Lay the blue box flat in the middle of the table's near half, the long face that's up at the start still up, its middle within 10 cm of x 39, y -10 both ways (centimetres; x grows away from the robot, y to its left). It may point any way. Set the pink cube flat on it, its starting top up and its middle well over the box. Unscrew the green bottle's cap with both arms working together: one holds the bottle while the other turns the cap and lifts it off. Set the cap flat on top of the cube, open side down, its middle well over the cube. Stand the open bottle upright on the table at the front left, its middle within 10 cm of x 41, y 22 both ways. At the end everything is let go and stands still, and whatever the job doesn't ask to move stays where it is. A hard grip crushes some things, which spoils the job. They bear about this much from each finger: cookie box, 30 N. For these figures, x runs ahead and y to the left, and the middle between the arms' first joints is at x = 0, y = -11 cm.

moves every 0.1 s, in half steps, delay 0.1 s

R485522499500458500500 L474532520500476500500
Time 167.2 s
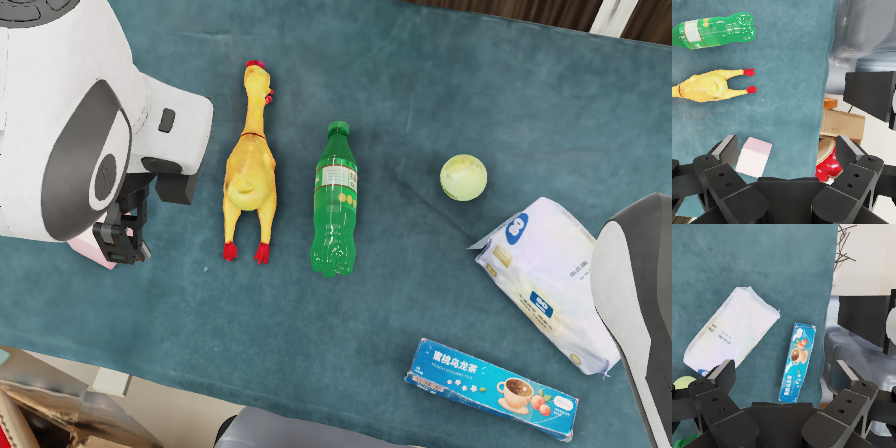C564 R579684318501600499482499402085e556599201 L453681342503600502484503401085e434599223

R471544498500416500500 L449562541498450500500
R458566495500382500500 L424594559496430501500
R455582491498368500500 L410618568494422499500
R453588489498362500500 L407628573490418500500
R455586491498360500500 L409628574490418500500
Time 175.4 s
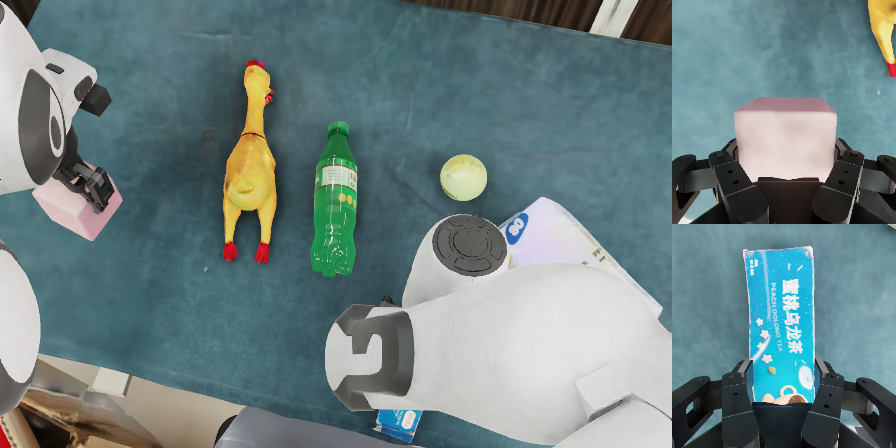C564 R526750330498600502592503460049e542598262 L417726371501600500588499453066e435594279

R479526525496508493500
R492526510495508495526
R499522504495508495526
R498520502495506495526
R497518505495506495514
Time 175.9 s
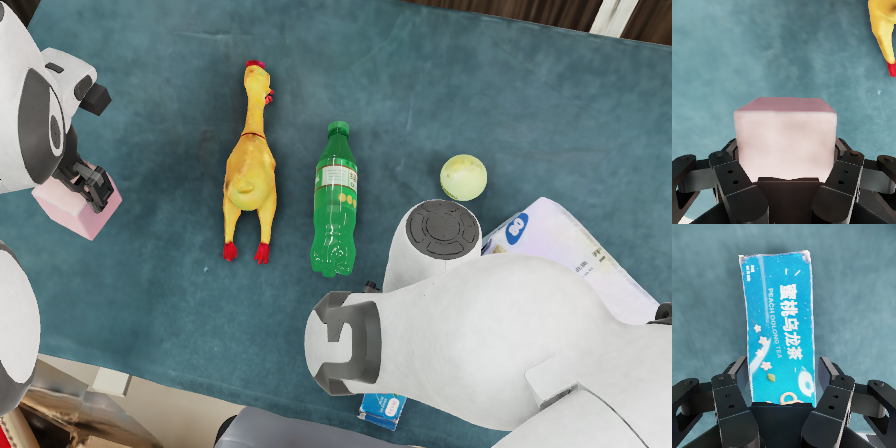C564 R523752333499600502591502458067e537600264 L417726371501600500588499453066e435594279

R497518505497504496500
R497514505
R498510502
R500504502e487504499
hold
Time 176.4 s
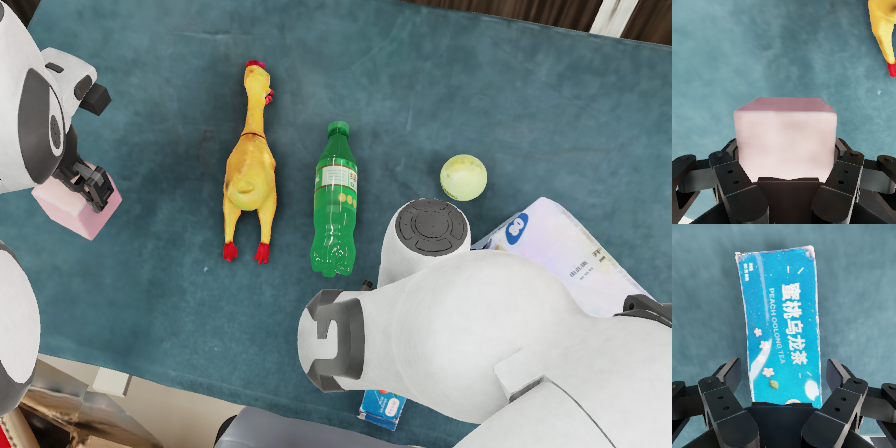C564 R522754334501600500590499456075e534602266 L417726371501600500588499453066e435594279

R502494500
R502494500
R504494499
R504494497
R502496498
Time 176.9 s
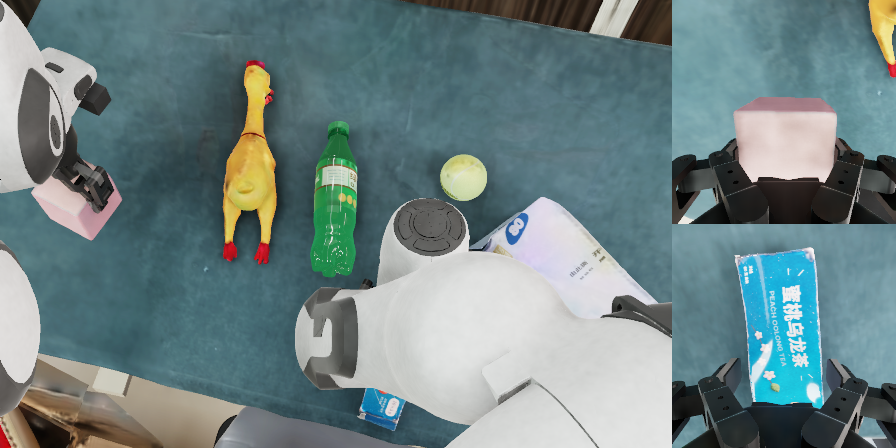C564 R522754334501600501590499456075e533602266 L417726371501600500588499453066e435594279

R499496496
R499496496
R499496496
R499496496
R499496496
R499496496
R499496496
R499498496
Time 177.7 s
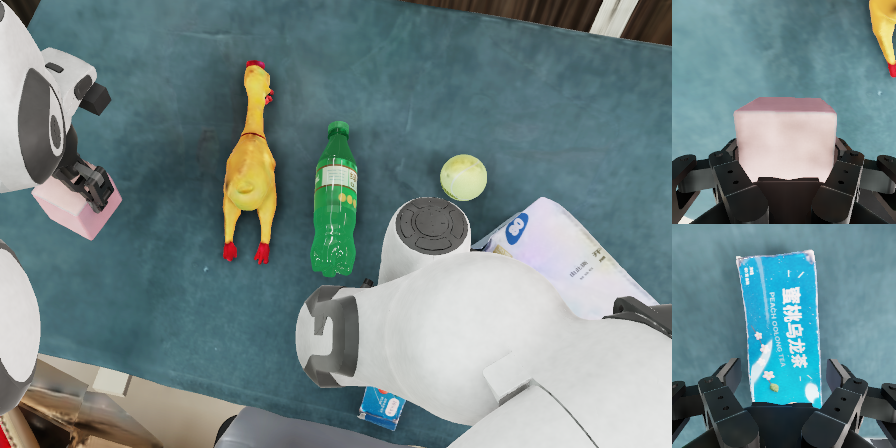C564 R522754334501600501590499457075e533602265 L417726372501600500588499453066e435594280

hold
hold
hold
hold
hold
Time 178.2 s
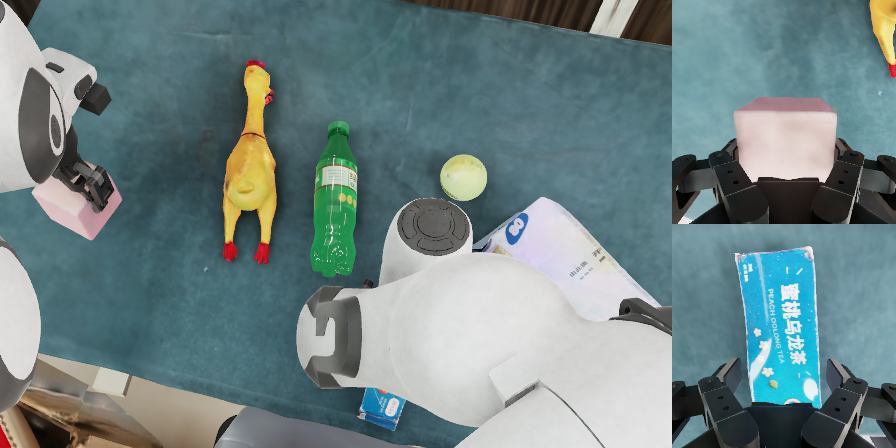C564 R522754334501600500590500457075e534601264 L416726372501600500588499453066e436594280

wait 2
R500458502 L551502479500498502490
R502414502 L602502458
R528382496 L648504438502496500490
R548368486499504504500 L672500423
R580378471498506509500 L672492415506498499490
R603390466496506511500 L665486412506496499490
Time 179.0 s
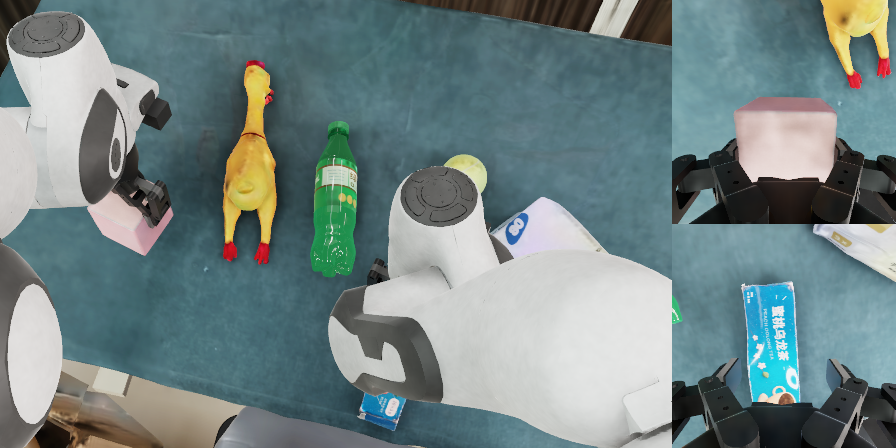C564 R528739336506600501591495459075e549596257 L437729366500600497589498455066e439593277

R616396469499506513500 L660486413508494498490
R624396476502506510500 L658488416507494496490
R627396483505506505500 L658490416507494496490
R628398487506506501500e618536361 L658492418505492495490
R629400489508504498500 L657494420505492495490
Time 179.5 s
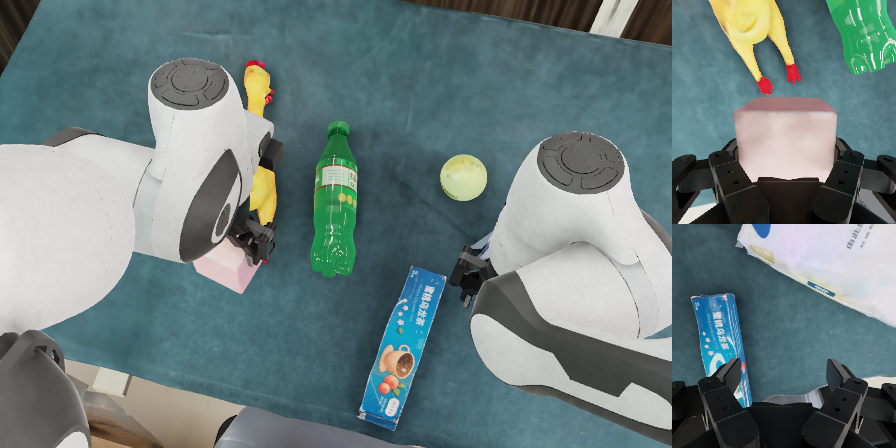C564 R550722330500600497590499457075e587595240 L469729353498600498590500456066e445592268

R635402490507502496500 L655496422505492495490
R639402491507500494500 L653496423505492495490
R646400494507500492500 L654498425503492495490
R609424502507502492500 L659498428503492493490
R571450506506502491500 L662502433501492494490
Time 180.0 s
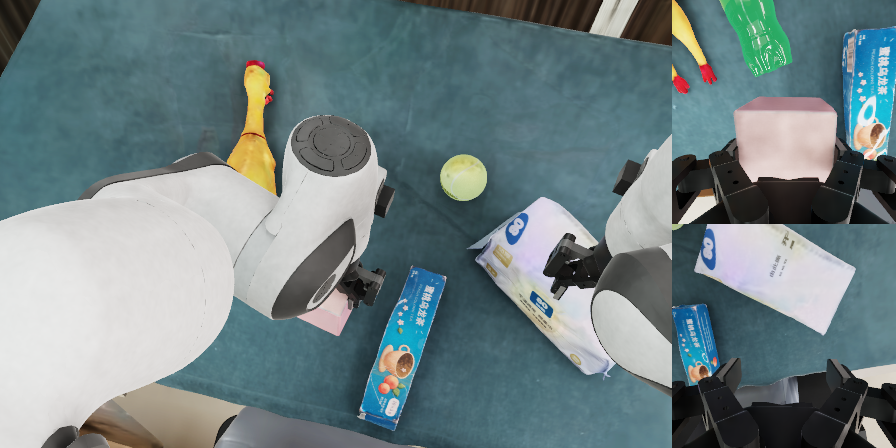C564 R572705327496600498590502457075e600602219 L500728338498600500591502459066e450592265

R540474508504502489500 L636526447499494494490
R526488509501502487500 L606550461497496495490
R527492511501502485500 L560566483495498495490
R527494511501502485500 L528574496495498495490
R525494511501504487500 L511558504495498497490
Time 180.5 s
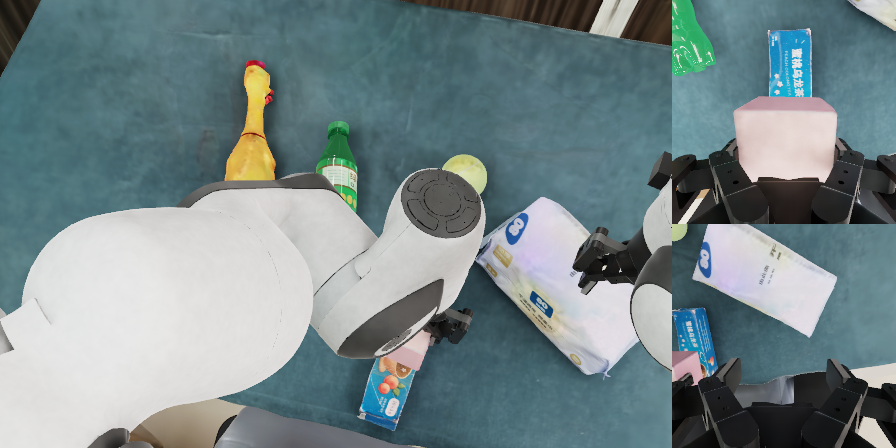C564 R577701326496600500591503458075e603605214 L521732329499600502592501461066e455593271

R518494508500506492500 L503536505
R514498507501506494500 L502516508
R509500504 L500504508
R506504501 L498500509
R502504500 L497500507
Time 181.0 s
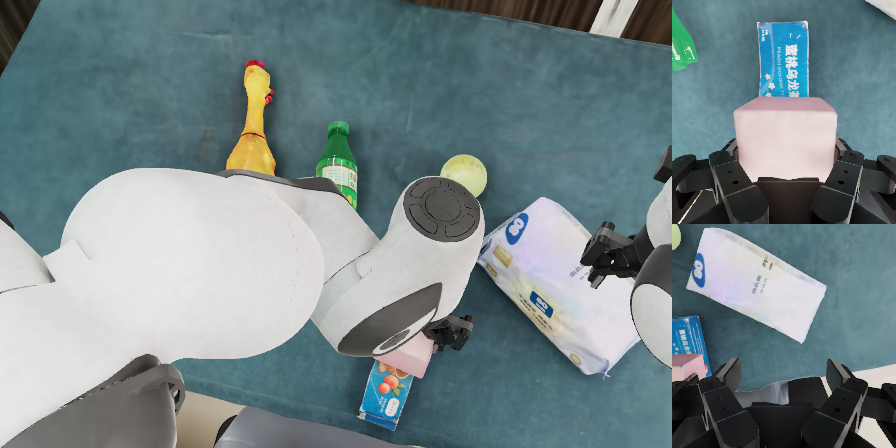C564 R579700327500600500590500457075e602605214 L523738329500600499592500462066e457595278

L495500505502500498519
L496502503502500498519
L496502499500500500519
L495502497500500500515
L495502495
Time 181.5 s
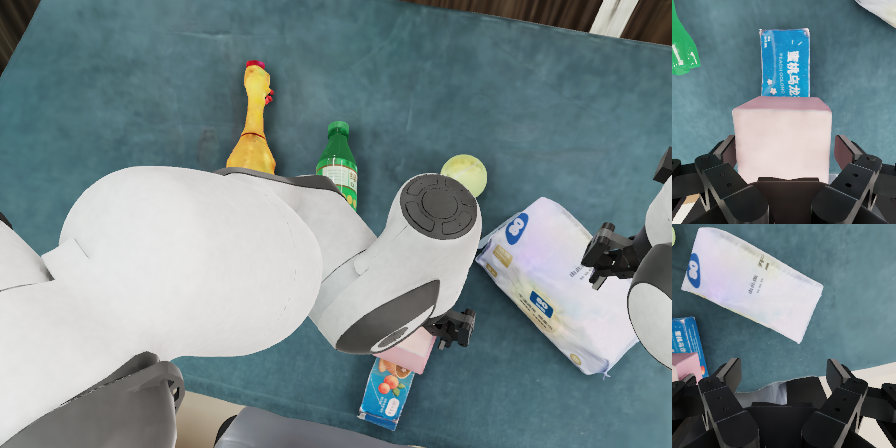C564 R579701327502600500590498456075e601604214 L523738330501600500593499462084e457595278

L495502495
L497502496
hold
hold
hold
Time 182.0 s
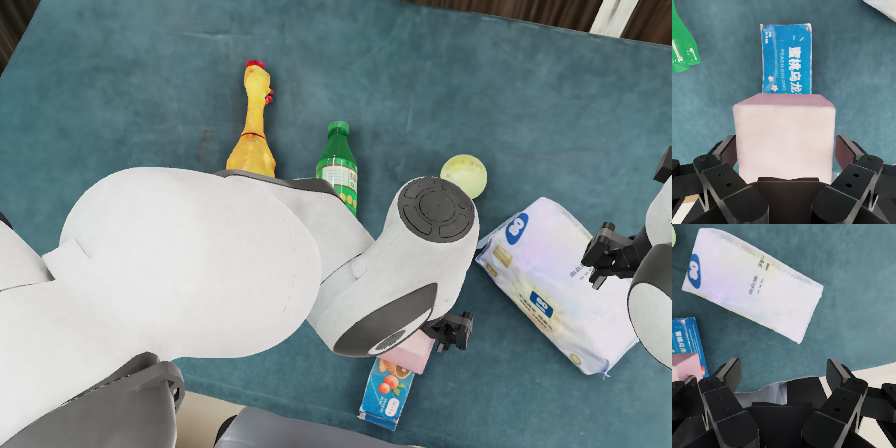C564 R579701327502600500590499456075e601604214 L522738329501600500593499462085e457595278

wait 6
L500474500
L500450500
L500418500
L500392498
L489386533499496504500
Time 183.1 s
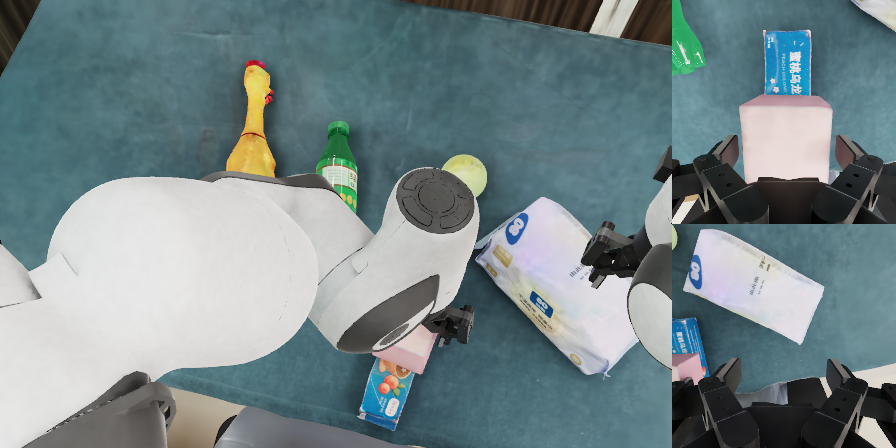C564 R579701328501600500590499456075e601604214 L522734330501600500593499463085e456594275

L478392568495490507500
L464428610489482508500
L456466640486476509500
L452502659482474512500
L457530666480474512500
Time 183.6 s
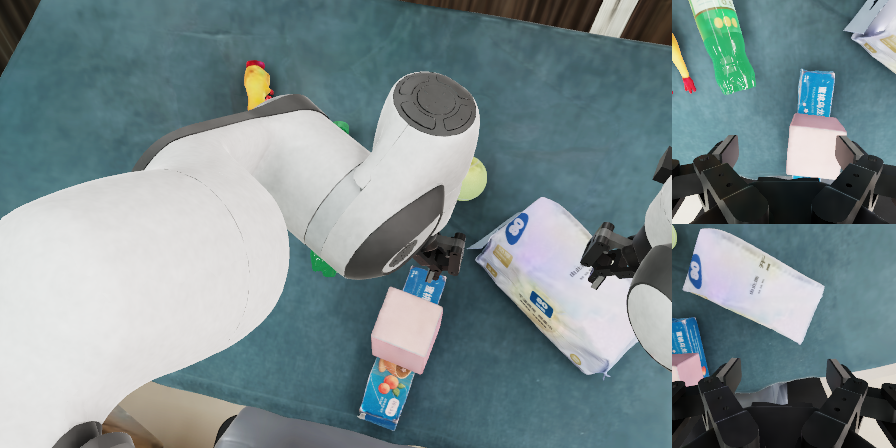C564 R579701328501600500590499456075e601604214 L515716346496600500596504472085e452593270

L468544668478472513500
L474548669478470513500
L477554662480470512500
L476554658482470514500
L483574612486478511500
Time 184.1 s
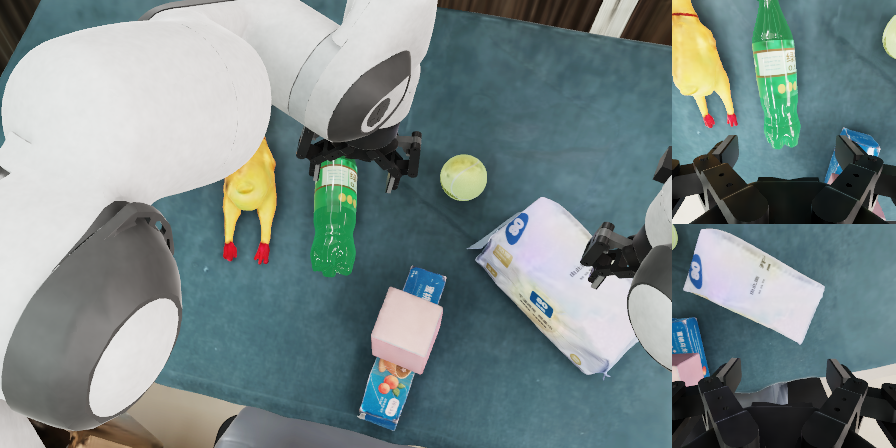C564 R579701328501600500590499456075e601604214 L505722376489599490599510488085e453601295

L489590572489484508500
L501572533493492506500
L508542511495496503500
L513512505
L512494508
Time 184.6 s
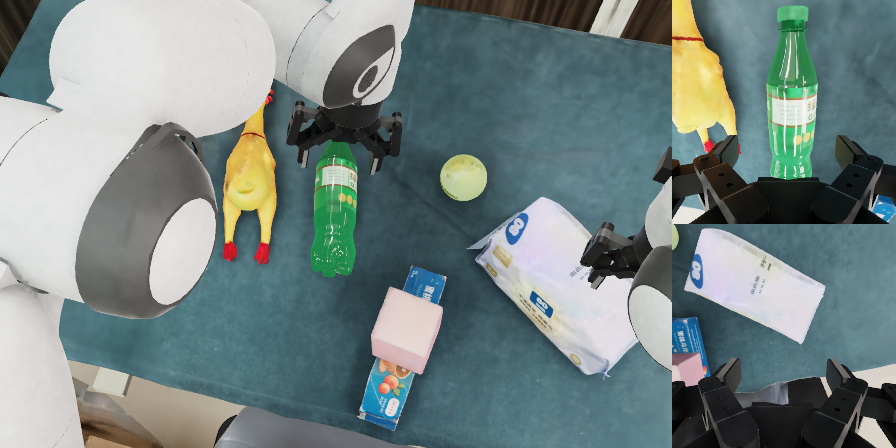C564 R579701327501600501590499456075e601604214 L501735387487598483599512495085e455611311

L510490508
L508492507
L505496503
hold
hold
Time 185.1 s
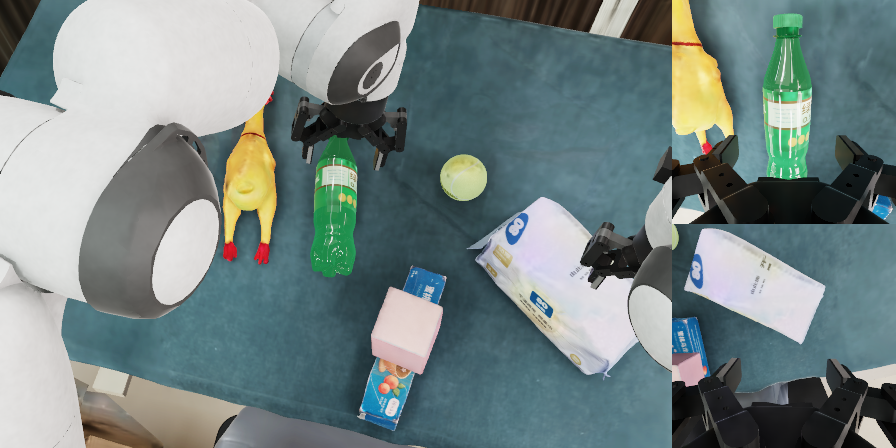C564 R579701327501600501590499456075e601604214 L503733388487598484599512496085e456612311

hold
hold
hold
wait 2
L500522500
L498540498
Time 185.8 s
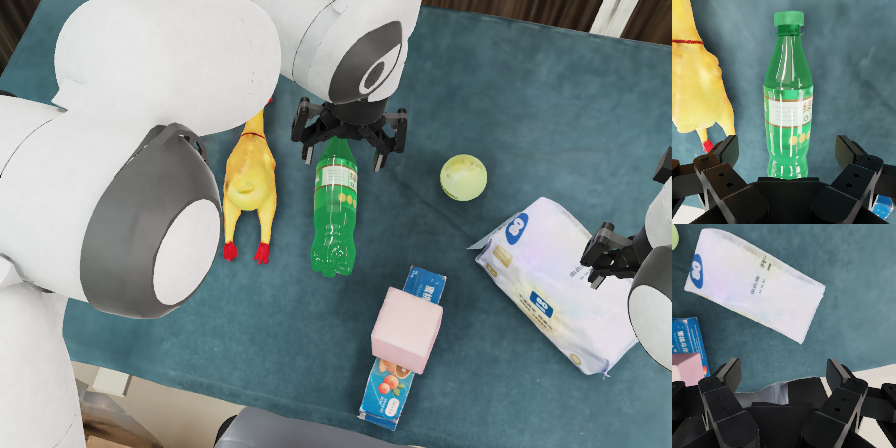C564 R579701327501600501590499456075e601604214 L502734387486598484599513496085e456612311

L495558497
L498570498
L497580495
L494584489
L493576487
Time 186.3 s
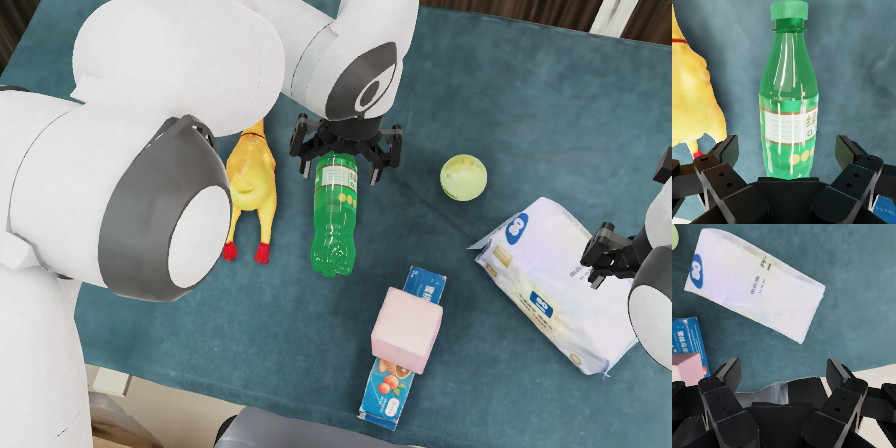C564 R579701327501600501590499456075e601604214 L501744387486597482599514495085e457616315

L493564485
L496538489
L497516495
hold
L500494498
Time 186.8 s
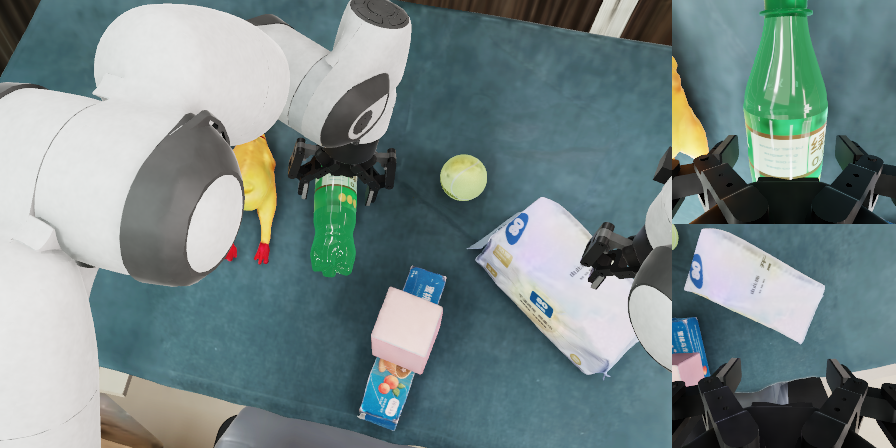C564 R579701327501600501590499456075e601604214 L500755385486597481599514495085e458620319

L500494498504500499460
L500494498504500499460
L497494496504500499460
L497494495502500500460
L494494493502500500460
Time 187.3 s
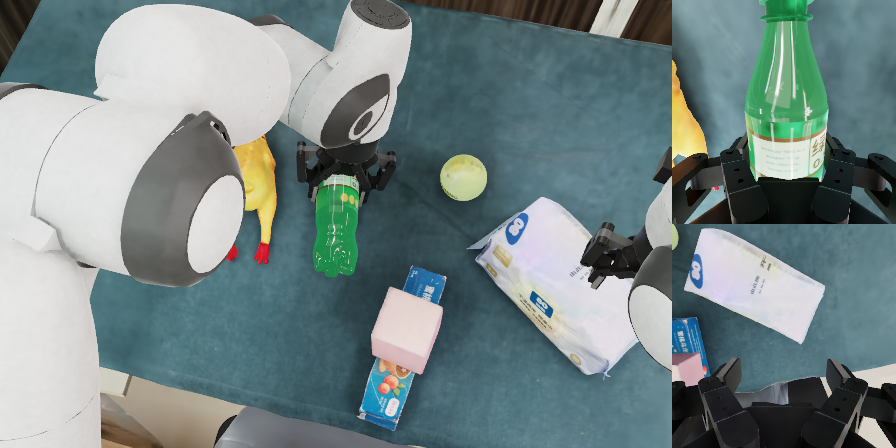C564 R579701327501600501590499456075e601604214 L501755386486598483599513496056e458620319

L494496493502500500460
L497496495500500500460
L497496496
hold
hold
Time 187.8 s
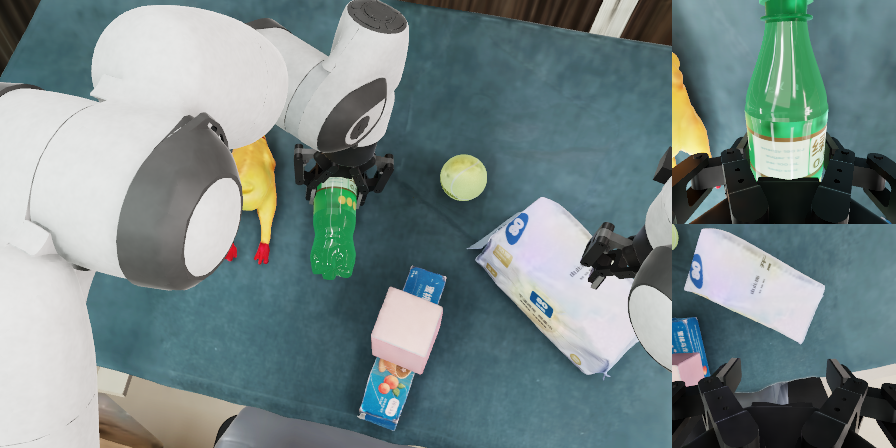C564 R579701327501600501590499456075e601604214 L500754385486598484599513496055e458619317

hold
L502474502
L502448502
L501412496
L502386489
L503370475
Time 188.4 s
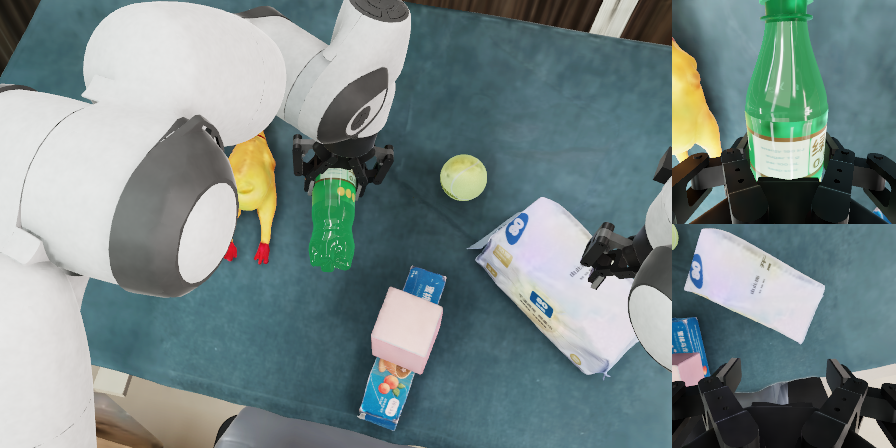C564 R579701327501600501590499456075e601604214 L499748386485598485599514496055e457616315

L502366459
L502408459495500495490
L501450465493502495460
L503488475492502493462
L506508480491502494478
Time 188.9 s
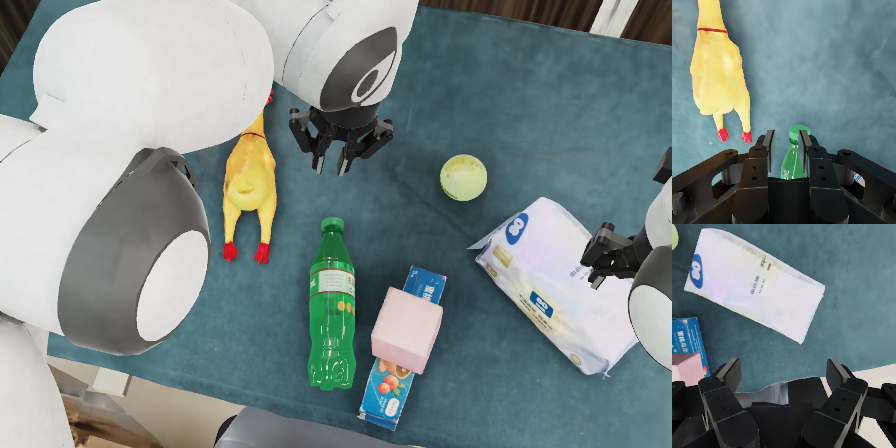C564 R579701327501600501590499456075e601604214 L498727383483598487599516497015e455606304

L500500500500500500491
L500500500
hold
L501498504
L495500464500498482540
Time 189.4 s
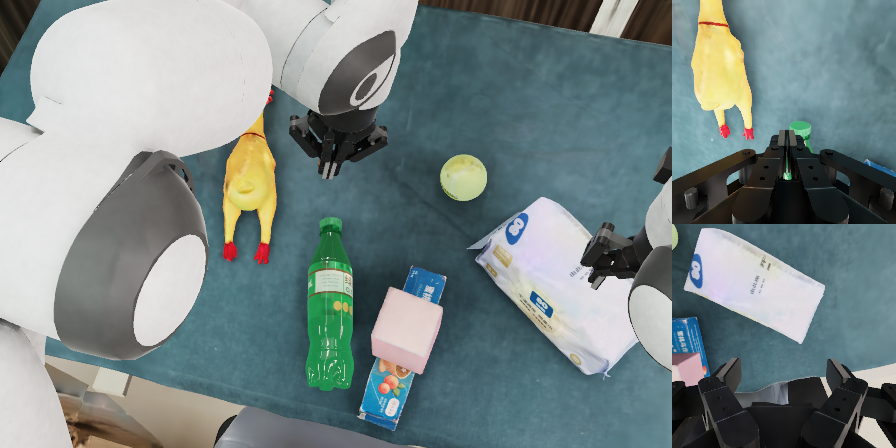C564 R579701327501600500590499456075e601604214 L498728382483598487599517497001e454605302

L488500425498498464540
L478500388496498450540
L462494369497498446540
L457494364499496447540
L461494365501496449540
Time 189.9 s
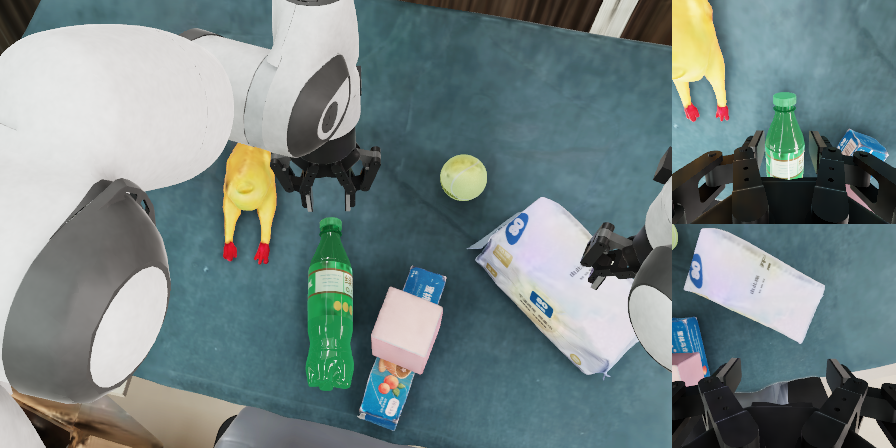C564 R579701327501600500590499456075e601604214 L498730368509598482600491500047e450600294

L473512383504498462532
L485526401505500476519
L497522439506502489506
L506512470505502493500
L509500496503502495500
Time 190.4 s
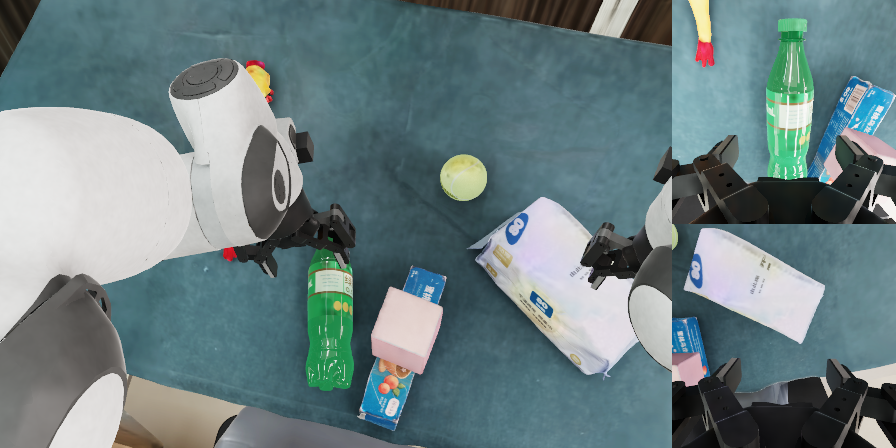C564 R579701327501600500590499456075e601604214 L492733348528594482596472502085e448594279

L512494508503502495500
L510492510503502495500
L510492510503502495500
L510492508
L508494507
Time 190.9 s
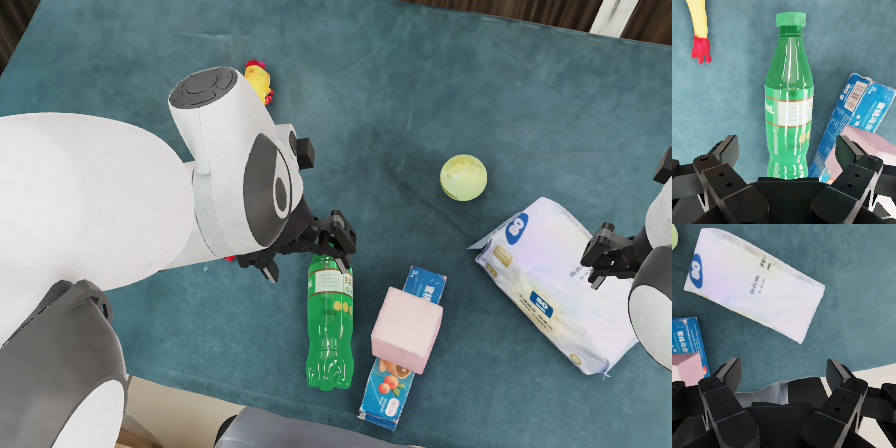C564 R579701327501600500590499456075e601604214 L493734348529594483596471501085e448594279

L503496505
hold
hold
hold
hold
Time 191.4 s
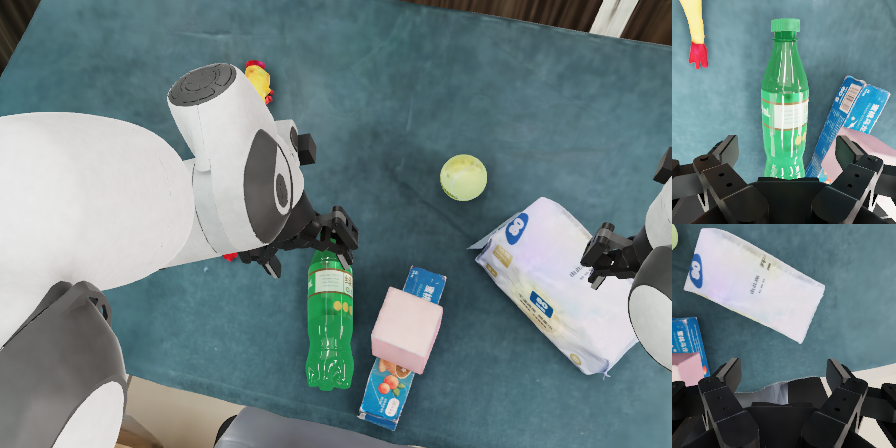C564 R579701327501600500590499456075e601604214 L493733349530594484595470500085e448594279

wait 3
L505516497
L509532494
L513548493
L515562495
L517574494
L519582492
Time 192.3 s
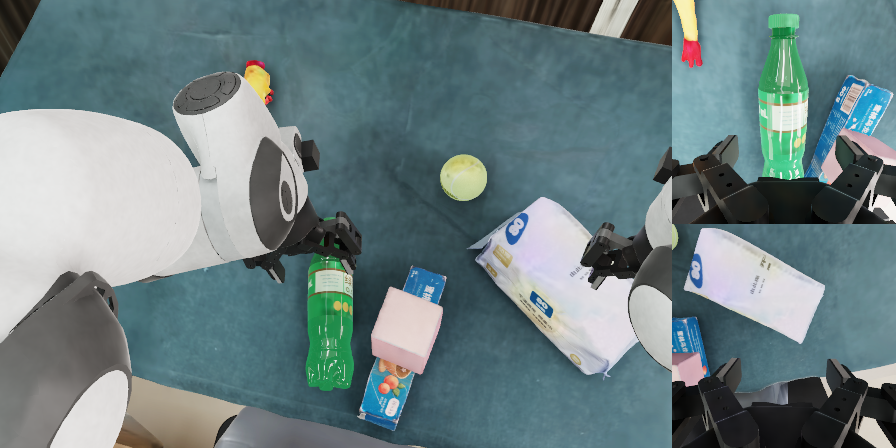C564 R579701327501600500590499456075e601604214 L495736348530594484595470501085e448595281

L523584491
L526586488
L525576491
L523568493
L518548500
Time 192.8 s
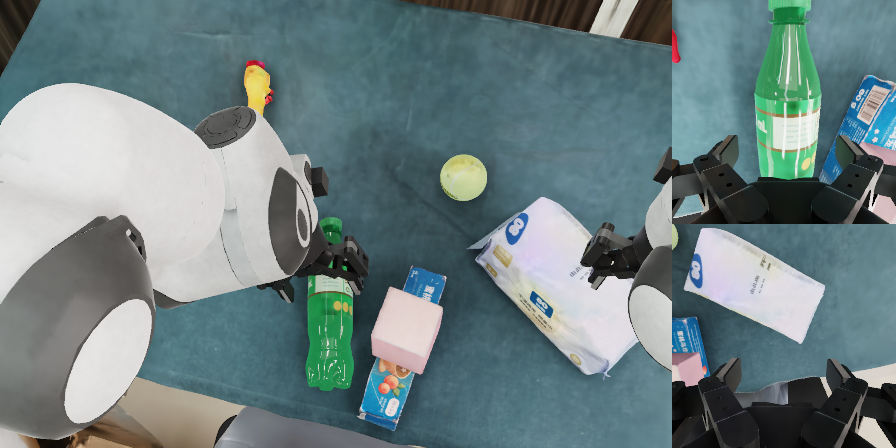C564 R579701327501600500590499456075e601604214 L497748345530594483595470501085e450598291

L515532505
L512520508
L510516508
L509514506502500500460
L509514504502500500460
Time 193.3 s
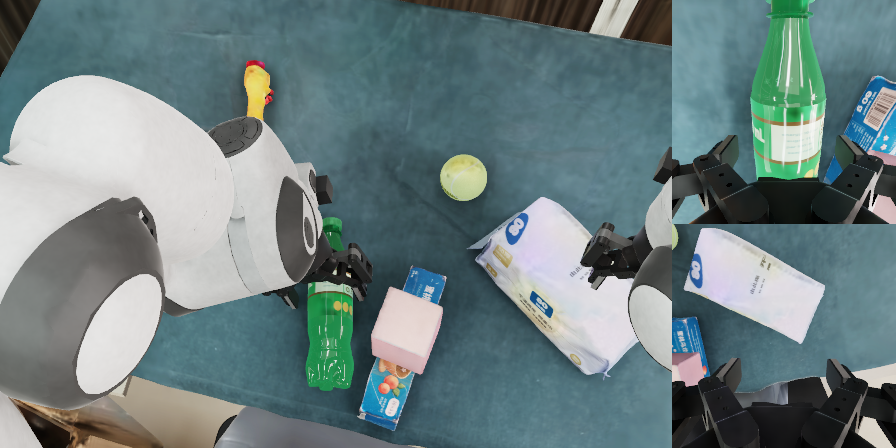C564 R579701327501600500590499456075e601604214 L499751345530594483595470501085e450600295

L505514503500500500460
L502510502500500500460
L498504502498500500460
L496504501498500500460
L496504501498500500460
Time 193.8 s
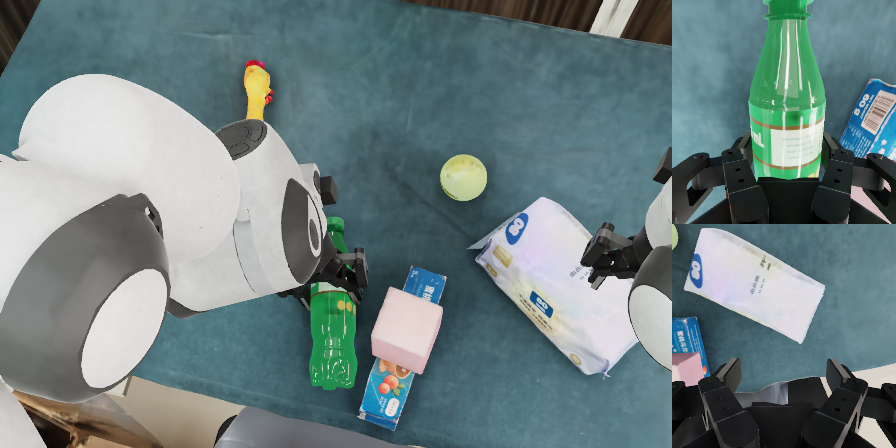C564 R579701327501600500590499456075e601604214 L500752345530594484595470500055e451601296

L496504501498500500460
L496504501
L496504501
L496504501
L496504501
L492484502
L489466504
L484442510
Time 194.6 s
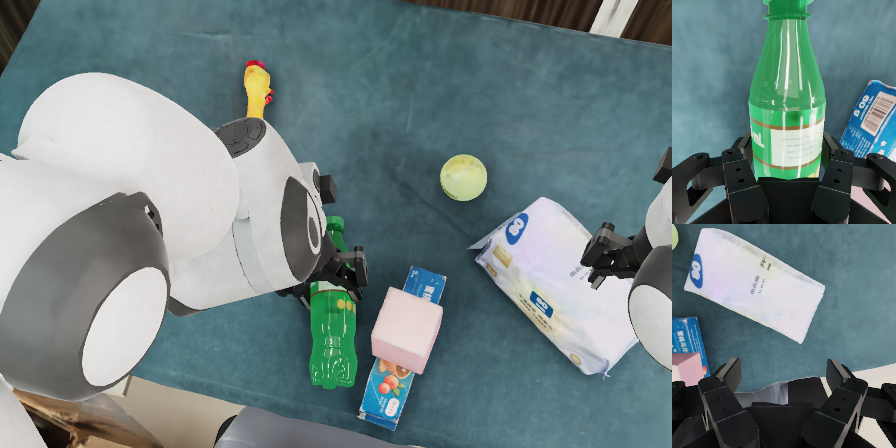C564 R579701327501600500590499456075e601604214 L500752346530594484595469501055e451601296

L479418515
L472396524
L465382530505502505490
L461378537503500505490
L459380539504500507490
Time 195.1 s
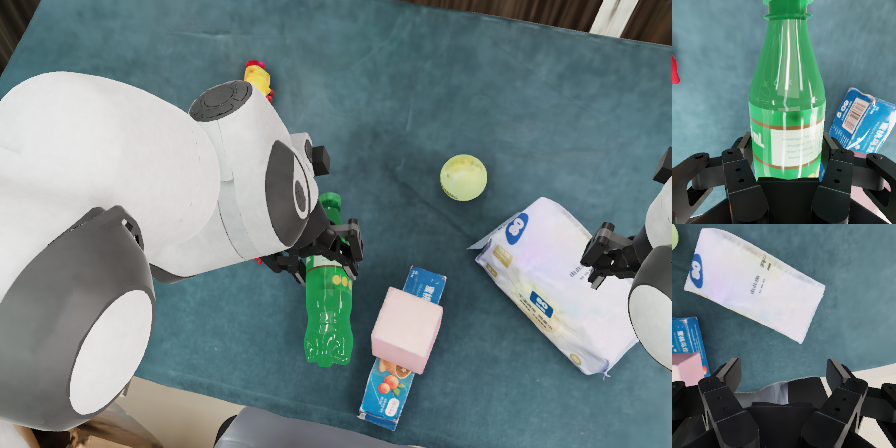C564 R579701327501600500590499456075e602604214 L498741352532593483594467500055e449598291

L466412523502500508490
L475442507502498508490
L482468492499498506490
L486482482499498506490
L486484482500498508490
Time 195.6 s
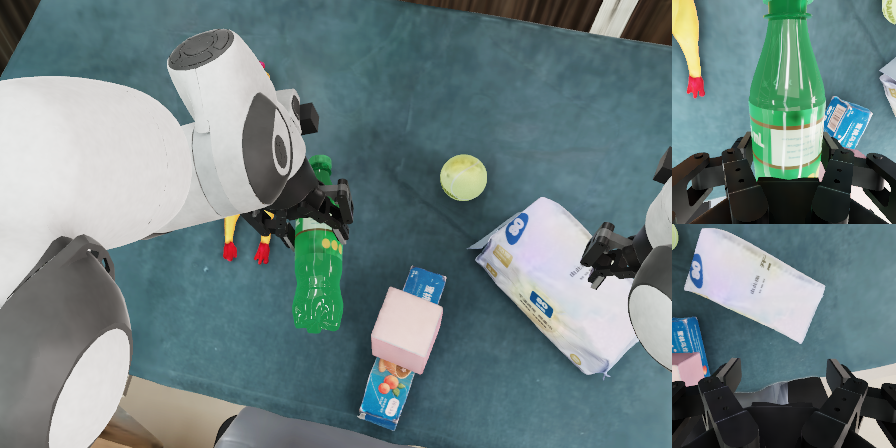C564 R579701327501600500590499456075e602604214 L495731358533593484594467500055e447595284

L487484484500498508490
L487484484499500506490
L489484486
L492486489
L494492493
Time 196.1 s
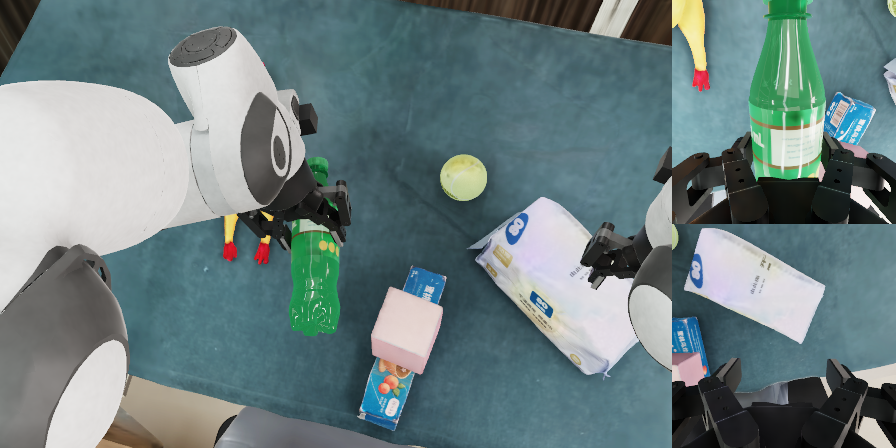C564 R579701327501600500590499456075e602604214 L494729356530594483595469500055e447595282

L497498496
hold
L502504502
L503504504
L503504505
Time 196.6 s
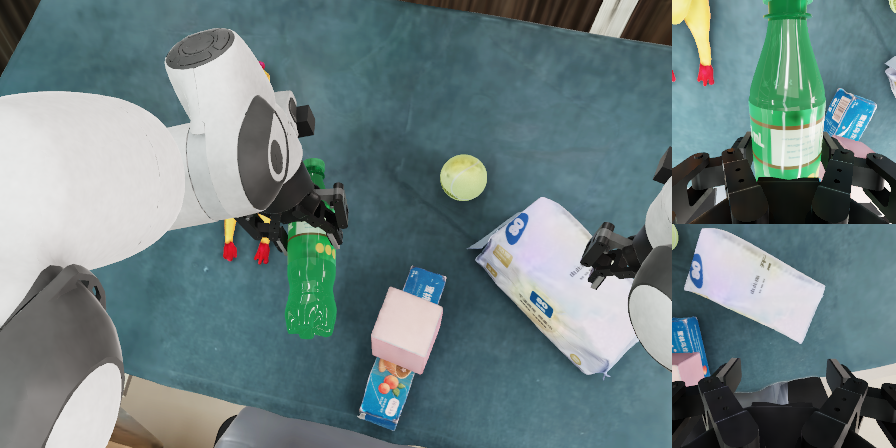C564 R579701327501600500590499456075e602604214 L493728355529594484595470500055e447594280

L503504505
L503504505
L503504505
L503504505
L503504505
L483482544510518488490
L460458582521536475490
R451494519498504500481 L441440610529550463490
R402488537498506500481 L432432623533554454490
R360484554500510498481 L435438610536554449490
R340484564501514494495 L442446594540552447490
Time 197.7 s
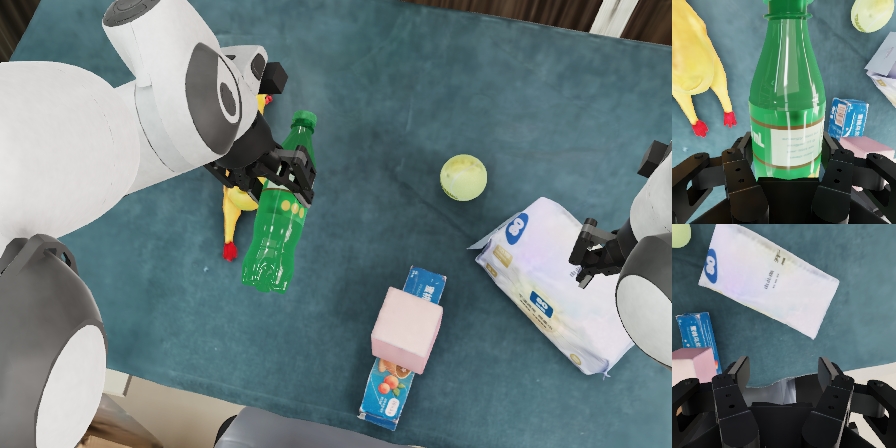C564 R571699329498600499590502456059e601603218 L483719369540591489587459472055e444594281

R337488571500516492500 L448456574544550446490
R341492572502518491500 L450462562548546445490
R346492575502518491500 L447466550552542446490
R349490577503518493500e367460595 L443468541554538446490
R349490577503518493500 L441472529558532445490
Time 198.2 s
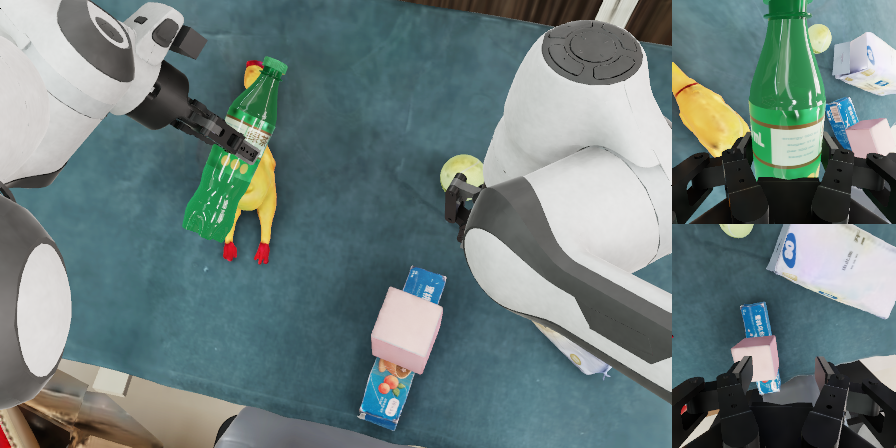C564 R539696339498600498587501450056e588595236 L469712381564577496557449435055e437596286

R351488578503520493500 L439474523562528444490
R351490580505520493500 L437480513564524444490
R349490581505520495500 L434486508566520445490
R347490581505518495500 L433494500568514447490
R349488581503518495500 L429500494572510446490
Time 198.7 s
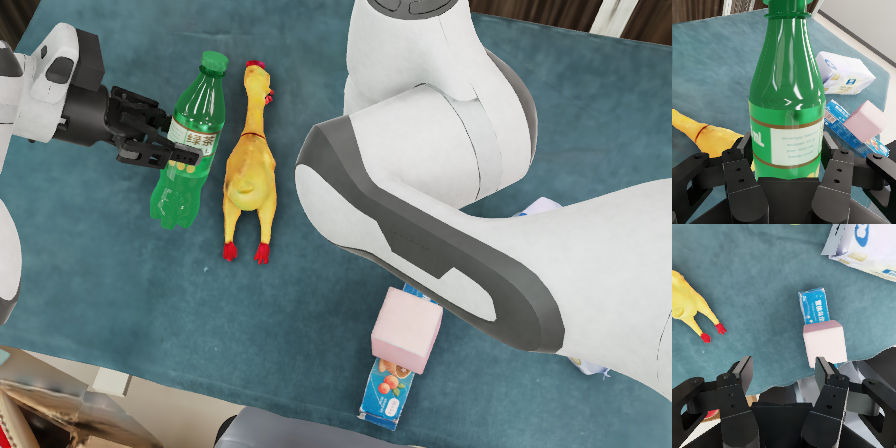C564 R507693350498600498583501444056e563593250 L454709380585552505527464411055e428599291

R349488579503520493500 L430512490571506448490
R351486578500520492500 L430522490571502448490
R355488578500520492500 L449558502553500460490
R361490576501518494500 L468590513539498471490
R371496576503516493500e392574570 L489594525523496483490
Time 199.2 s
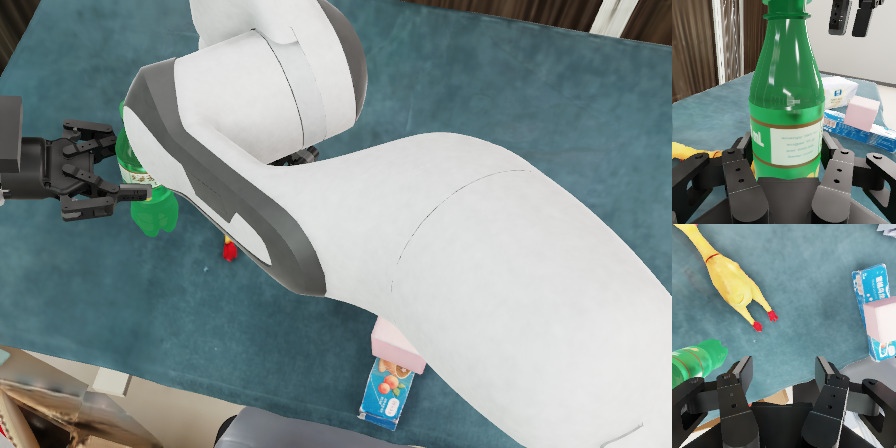C564 R476690361498600498579500438056e537599260 L441716374597523513515492401055e415606299

R381500574503514495500e407578575 L502582530516496488490
R391504572501512496500 L505554532513496493490
R399504572500512498500 L505532532511494496490
R401504574500510498500 L502510530512494498490
R397504575502510498500 L504498528510494498490
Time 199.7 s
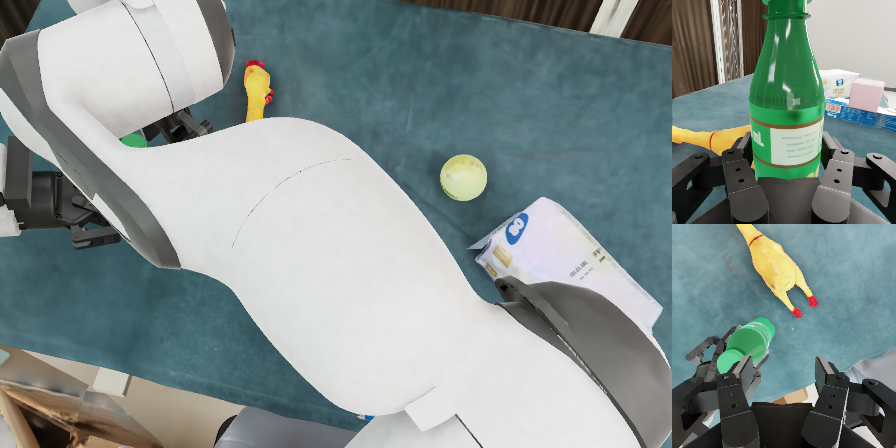C564 R451691369500600498578499437056e520612271 L440730374598516513514496401055e407617309

R431502561502510498500 L503496526510494500490
R464498551504512499500 L505496523510494500490
R496494540504512499500 L505498523510494500490
R512486530502512502500 L507498523510494500490
R519478523500512502500 L506498519508496498490
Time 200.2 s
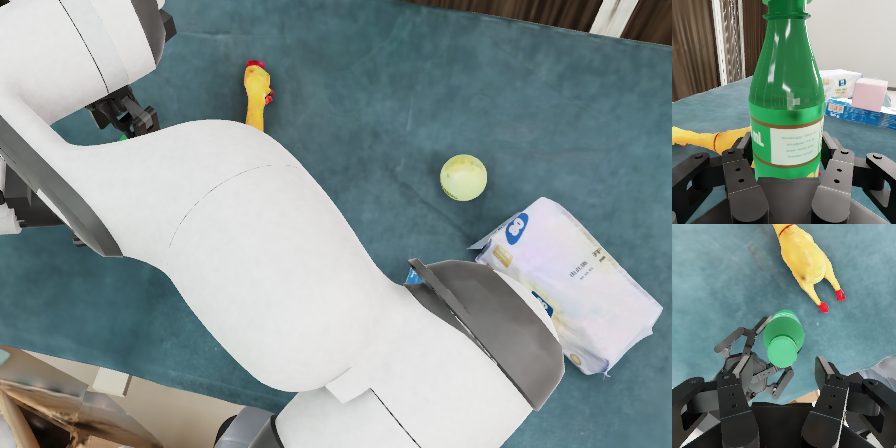C564 R438695375501600499578498437056e511626279 L440730375598516514515498401055e407618310

R519478521500512502500 L502502512
R516484517500510502500 L499504506
R510492508500506500500 L496504501
R504498499 L496502499
R499500494
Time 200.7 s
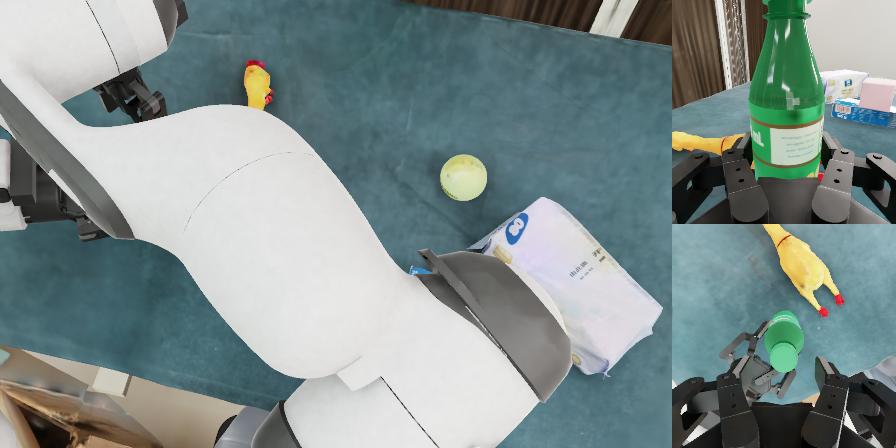C564 R440692378500600499575499433056e512626281 L441730377598515516516501401055e408618311

R499500494
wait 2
R504500501
R504500501
R504500501
R504500501
R504500501
R502514500
R497528496
